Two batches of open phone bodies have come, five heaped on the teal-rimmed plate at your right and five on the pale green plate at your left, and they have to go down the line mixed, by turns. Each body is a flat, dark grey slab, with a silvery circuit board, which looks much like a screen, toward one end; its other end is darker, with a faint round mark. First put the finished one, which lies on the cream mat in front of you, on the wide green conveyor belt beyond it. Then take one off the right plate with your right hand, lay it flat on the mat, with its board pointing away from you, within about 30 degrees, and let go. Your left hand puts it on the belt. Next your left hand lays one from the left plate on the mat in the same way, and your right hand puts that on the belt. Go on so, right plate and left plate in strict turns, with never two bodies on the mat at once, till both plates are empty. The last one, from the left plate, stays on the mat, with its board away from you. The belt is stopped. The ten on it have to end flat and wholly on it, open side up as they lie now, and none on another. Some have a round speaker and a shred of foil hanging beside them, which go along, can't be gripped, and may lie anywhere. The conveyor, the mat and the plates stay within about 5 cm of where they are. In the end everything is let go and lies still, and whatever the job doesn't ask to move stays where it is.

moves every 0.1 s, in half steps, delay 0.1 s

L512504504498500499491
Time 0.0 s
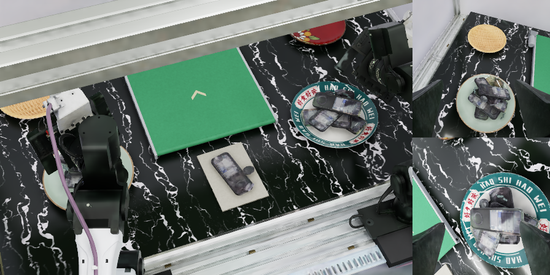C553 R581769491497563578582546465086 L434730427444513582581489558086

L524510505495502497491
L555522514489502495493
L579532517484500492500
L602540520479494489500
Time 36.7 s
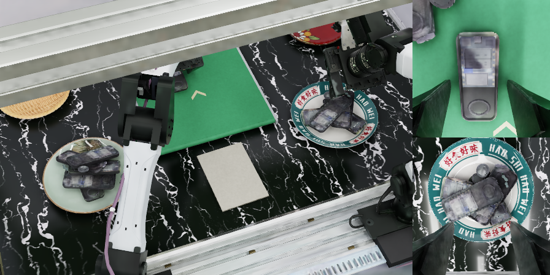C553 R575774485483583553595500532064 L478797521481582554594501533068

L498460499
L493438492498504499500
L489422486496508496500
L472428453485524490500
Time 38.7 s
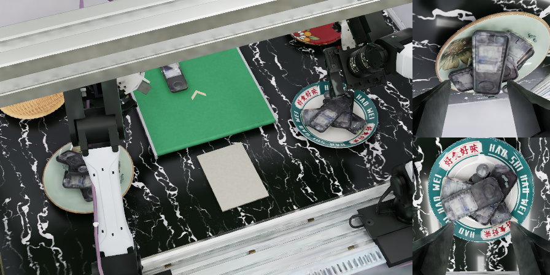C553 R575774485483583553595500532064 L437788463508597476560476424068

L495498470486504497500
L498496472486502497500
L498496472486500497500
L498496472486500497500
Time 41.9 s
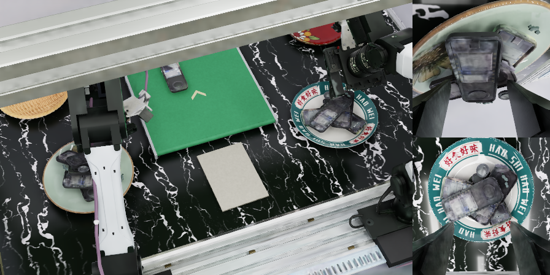C553 R575774485483583553595500532064 L435795454498591459557467424068

L498504499502498505500
L498504499502498505500
L498504499502498505500
hold
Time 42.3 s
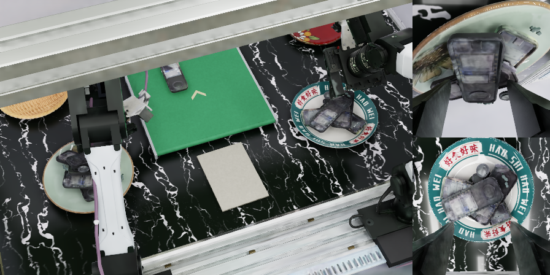C553 R575774485483583553595500532064 L435796454498591459557468425068

hold
hold
hold
hold
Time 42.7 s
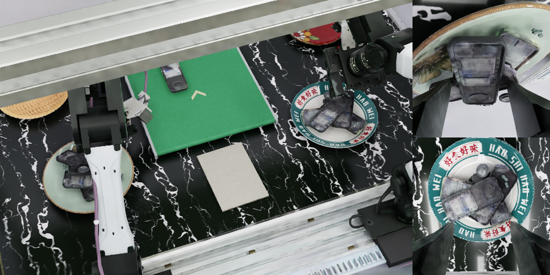C553 R575774485483583553595500532064 L435796454496591459558469425068

hold
hold
hold
L502496501500502500460
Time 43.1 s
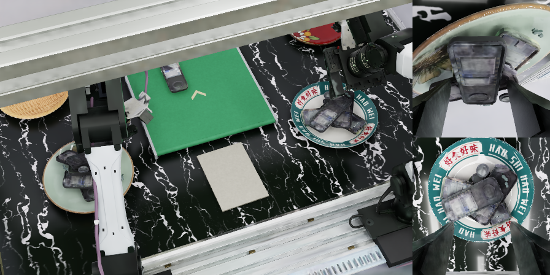C553 R575774485483583553595500532064 L435796454496591459558469425063

L502496501500502500460
L501498503500502500460
L499498502500502500460
L501498503500500500460
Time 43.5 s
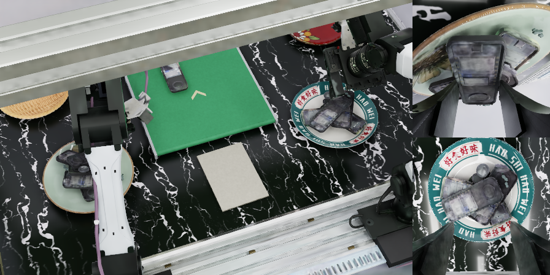C553 R575774485483583553595500532064 L435796454496591459558469425046

L501498503500500500460
L501490503
L501484503
L501464503
L499446502
L509426500508496502490
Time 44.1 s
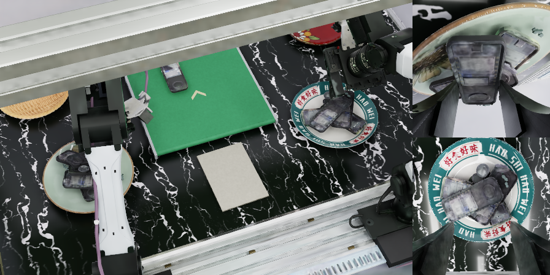C553 R575774485483583553595500532064 L434794455496592460558470424046

L519414494514492503490
L554420487515476501490
L585428482516460499490
L629458475511436496490
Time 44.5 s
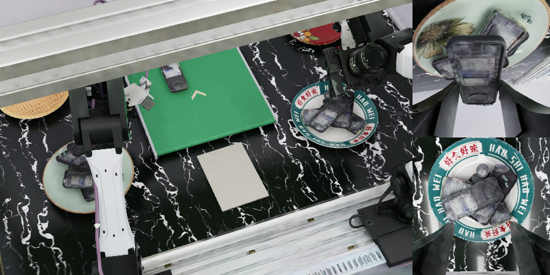C553 R575774485483583553595500532064 L441783456496595470565480427046

L660484471505418494490
L679504469509404496490
L686512477518396500490
L685520488528388507490
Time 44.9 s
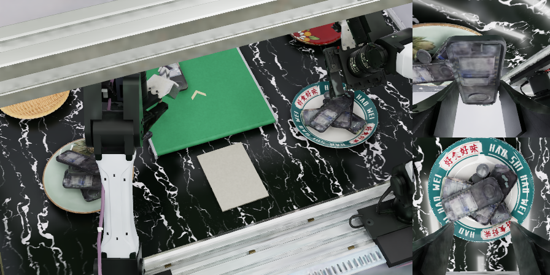C553 R575774485483583553595500532064 L466783450504596473587483453046

L683522500535382511490
L674534509534382513490
L665544513531384513490
L645546519527398513490
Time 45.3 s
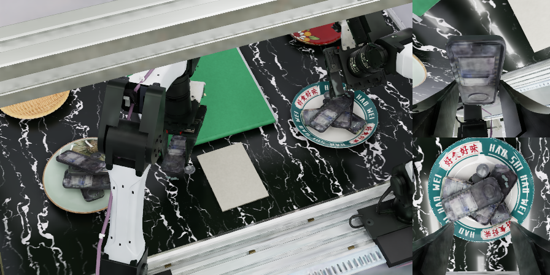C553 R575774485483583553595500532064 L489787447505599487599494490046

L628544522522412513490
L603540522520432510490
L584544520512446508490
L562554520507460508490
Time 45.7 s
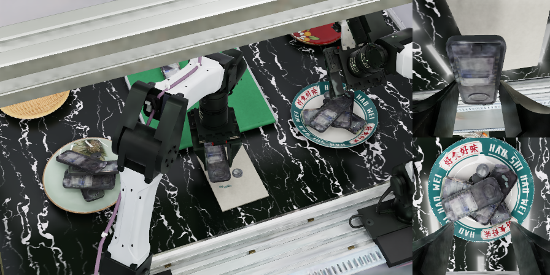C553 R575774485483583553595500532064 L508791446502600497598499522046

L547560519504468506490
L531558522504478504490
L520554523505484503490
L510552521504488502490
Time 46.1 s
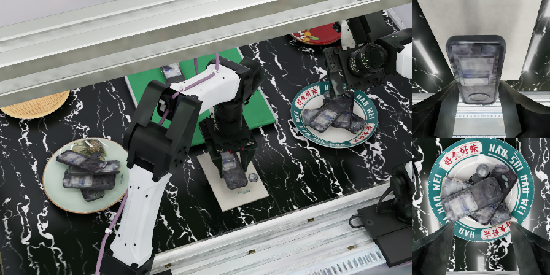C553 R575774485483583553595500532064 L512797447500600498595500530046

L504552515503492504490
L500550509501494503490
L498544508
L500538509
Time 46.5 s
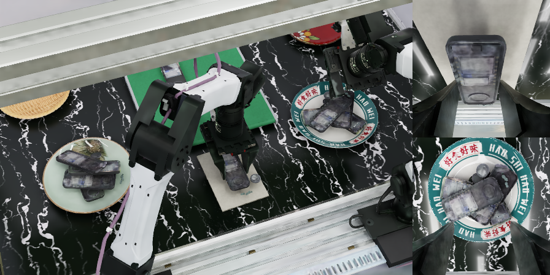C553 R575774485483583553595500532064 L513800447500600499595500532046

L500532509
L500530509
L497530505498496504490
L498530504497496505490
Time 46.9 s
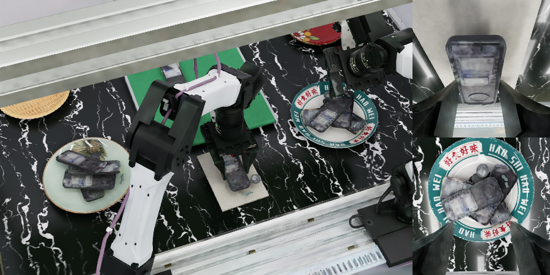C553 R575774485483583553595500532064 L513800448501600500595499532046

L496530503497496505490
L496526503498496504490
L498514504
L500502504
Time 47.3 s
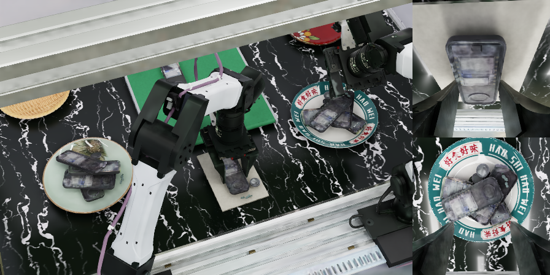C553 R575774485483583553595500532064 L512804448499600498594501533046

L500498504
L501496503
hold
hold
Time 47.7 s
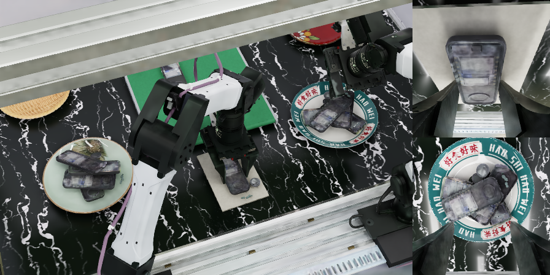C553 R575774485483583553595500532064 L513804448499600499594501533046

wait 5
R500500500500500500514 L499496502500500500519
R500500500502500501514 L501496503500500500519
R500500500502498501511 L501492503500500500518
L502490501
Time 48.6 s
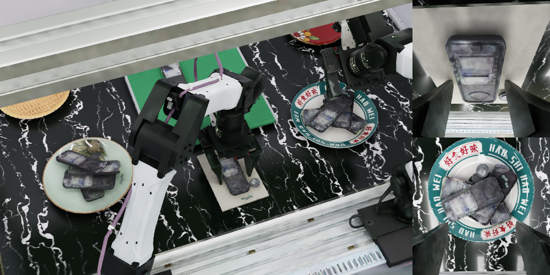C553 R575774485483583553595500532078 L513804448499600499594501533064

L501472503
L501456503
R489498495 L490430502503500499500
R478500487 L479412501506500501500
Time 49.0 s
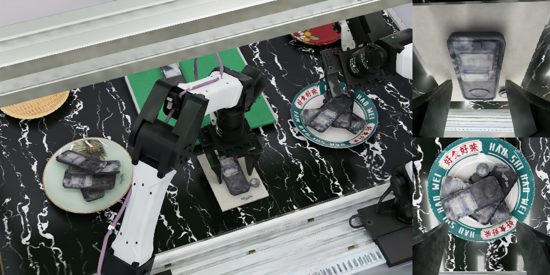C553 R575775484482583553595500532078 L513801448499600498594502533064

R447504467506500501500 L440398495514502503500
R420510451510502503500 L410388497522502504500
R393516433513506504500 L365392497531502509500
R382516428517514506500 L331408489533502514500
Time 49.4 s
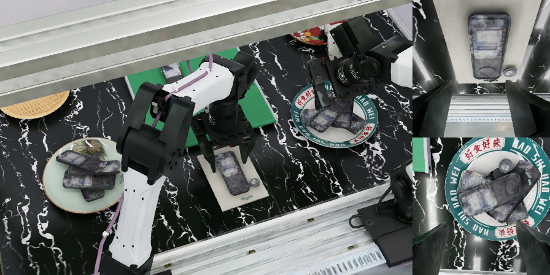C553 R563777476477582552591499541078 L504788449499600508594498535064

R377520429519520507500 L314432483533504519500
R377528434521524508500 L314444487535508520500
R378538439521528508500 L315458495538510521500
R374534444523528512500 L318468503541512521500
